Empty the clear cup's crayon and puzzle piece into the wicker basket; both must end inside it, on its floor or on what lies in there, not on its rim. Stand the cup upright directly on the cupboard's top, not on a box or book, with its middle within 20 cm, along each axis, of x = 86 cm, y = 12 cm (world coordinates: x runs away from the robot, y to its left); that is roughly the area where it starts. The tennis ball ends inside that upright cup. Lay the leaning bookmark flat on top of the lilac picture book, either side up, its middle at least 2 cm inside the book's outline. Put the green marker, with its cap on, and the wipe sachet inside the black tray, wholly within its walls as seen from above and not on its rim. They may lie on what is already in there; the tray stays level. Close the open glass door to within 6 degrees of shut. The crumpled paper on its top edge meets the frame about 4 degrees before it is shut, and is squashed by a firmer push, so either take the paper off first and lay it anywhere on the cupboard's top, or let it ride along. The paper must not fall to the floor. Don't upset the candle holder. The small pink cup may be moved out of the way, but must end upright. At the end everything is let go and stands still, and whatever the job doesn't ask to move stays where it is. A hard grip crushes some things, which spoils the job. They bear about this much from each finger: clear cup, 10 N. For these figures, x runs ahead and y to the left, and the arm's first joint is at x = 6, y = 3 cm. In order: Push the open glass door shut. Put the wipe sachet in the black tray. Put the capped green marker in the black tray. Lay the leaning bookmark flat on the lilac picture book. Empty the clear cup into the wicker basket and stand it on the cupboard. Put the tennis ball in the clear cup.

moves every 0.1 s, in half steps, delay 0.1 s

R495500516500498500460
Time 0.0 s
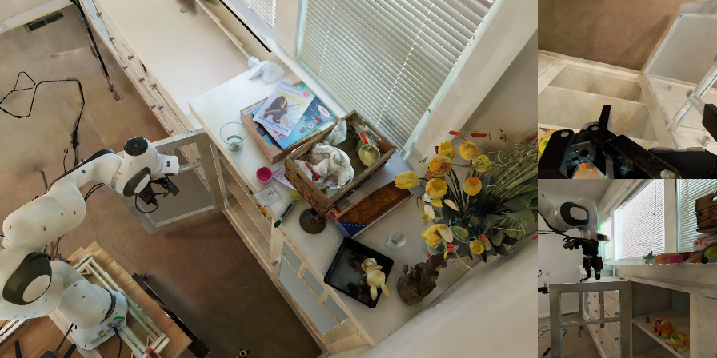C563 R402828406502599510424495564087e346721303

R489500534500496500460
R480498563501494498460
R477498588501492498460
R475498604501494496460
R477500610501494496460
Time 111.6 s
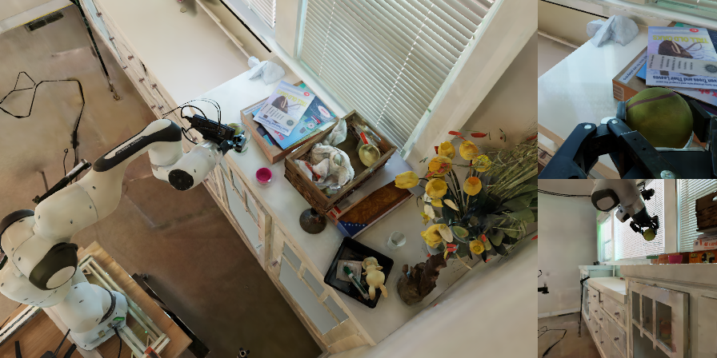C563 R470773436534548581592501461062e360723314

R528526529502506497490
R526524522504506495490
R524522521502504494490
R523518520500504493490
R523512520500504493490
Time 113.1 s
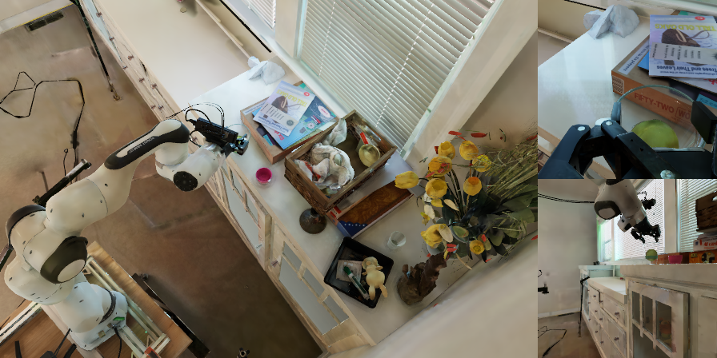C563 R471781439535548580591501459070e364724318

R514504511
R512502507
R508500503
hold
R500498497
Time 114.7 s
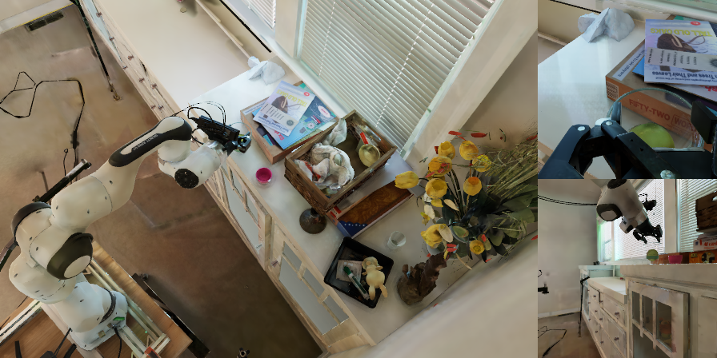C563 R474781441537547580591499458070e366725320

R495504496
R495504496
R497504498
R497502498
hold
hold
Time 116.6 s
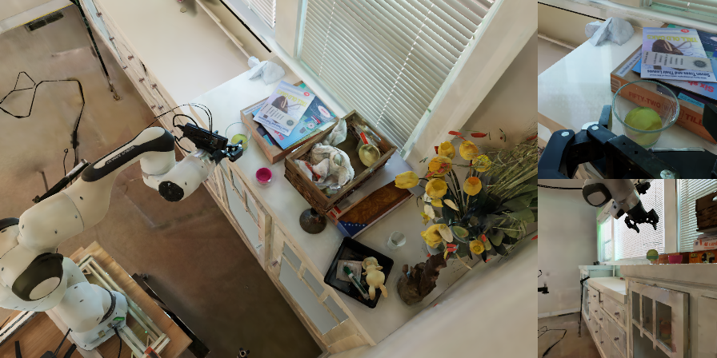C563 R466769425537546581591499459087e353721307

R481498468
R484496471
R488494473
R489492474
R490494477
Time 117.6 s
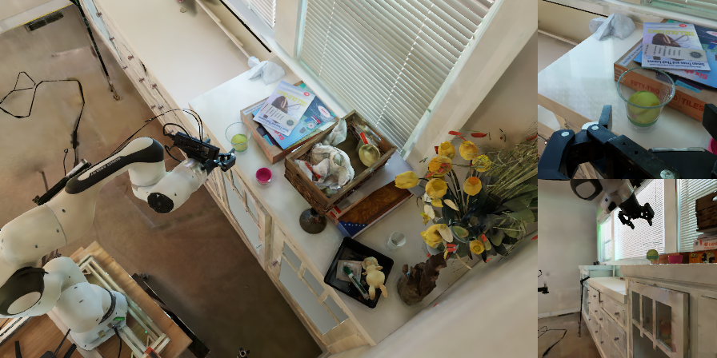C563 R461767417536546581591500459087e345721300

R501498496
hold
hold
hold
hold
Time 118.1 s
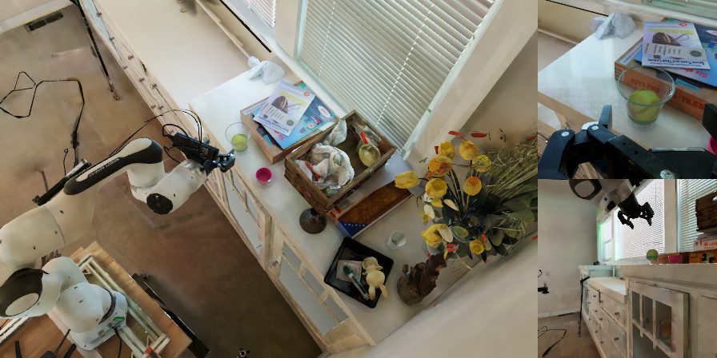C563 R461767416536547580591500459087e345721300

R502496501
R502496504
R501496506
R501498506
R501498506
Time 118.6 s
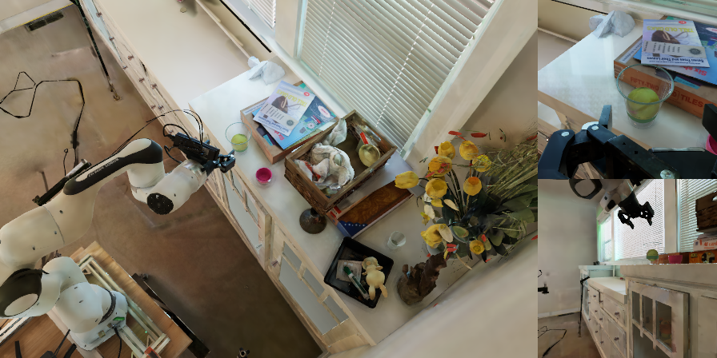C563 R461767416536548580591501459087e344721300

R502498504
R503498502
R504498501
R504498501
R503498502
R503500502
hold
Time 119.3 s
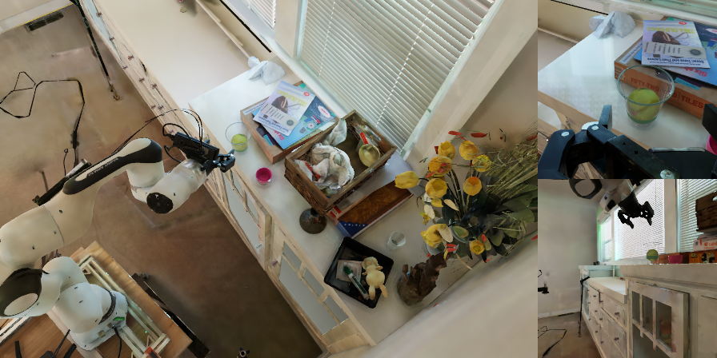C563 R461767416536548580591500459087e344721300

hold
hold
hold
hold
hold
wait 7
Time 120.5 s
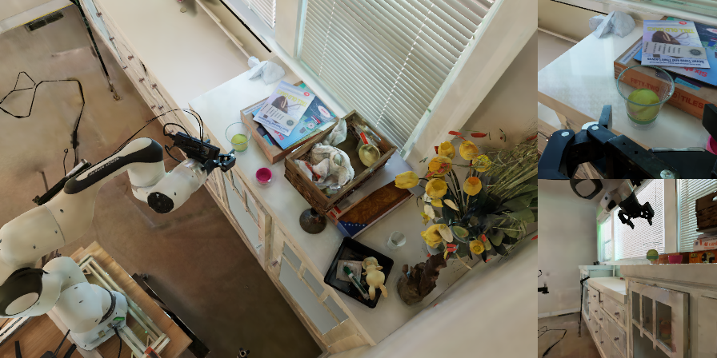C563 R461767416536548580591500459087e345721300

hold
hold
hold
hold
hold
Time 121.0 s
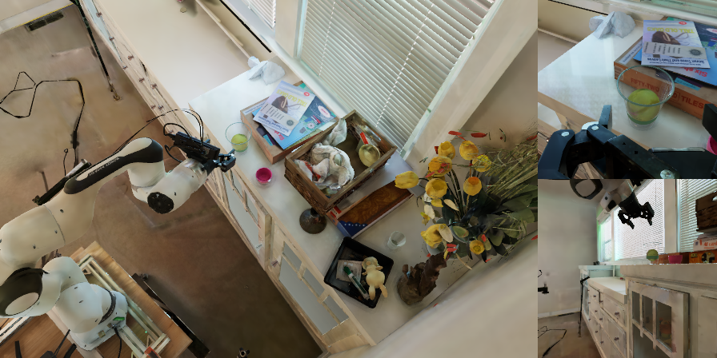C563 R461767416536548580591501459087e345721300

hold
hold
hold
hold
hold
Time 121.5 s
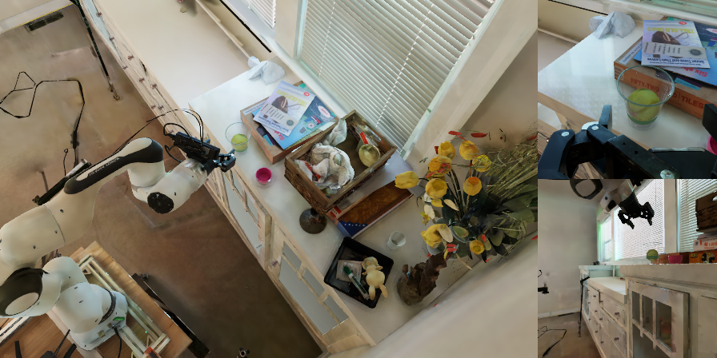C563 R461767416536548580591501459087e345721300

done
